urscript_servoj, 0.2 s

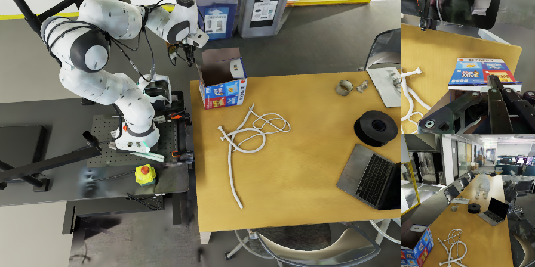R joints 36 -28 14 -156 8 129 32, 241 283 347, 0 0 -100, -20 98 0, 1. Camera 259 -599 1319, 2 45 -89, 100 -4 -1
servoj([0.6215, -0.4868, 0.2504, -2.7181, 0.1325, 2.2530, 0.5498])
rq_move(253)

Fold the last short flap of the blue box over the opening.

servoj([0.6195, -0.4133, 0.2598, -2.7538, 0.1262, 2.3575, 0.5545])
rq_move(255)
